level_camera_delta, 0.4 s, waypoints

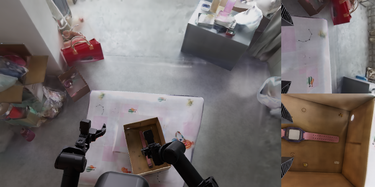R 71 1286 279, -12 93 35, 93 -1 36, 62. L -243 1197 413, 19 58 79, 98 -2 -22, 94. Camera 1401, 1 89 45, 100 -1 0

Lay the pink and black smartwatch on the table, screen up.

R489539495493506498500
